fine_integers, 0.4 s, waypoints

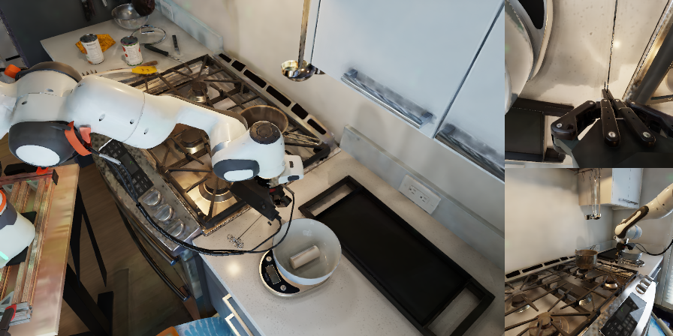R 764 -53 47, 14 11 -98, -59 81 0, 3. Camera 556 -677 940, 15 65 -74, 98 -21 1
76393,-5320,4669,-9264,28213,889,289

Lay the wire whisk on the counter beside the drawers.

76630,-6178,2374,-9294,28565,660,0
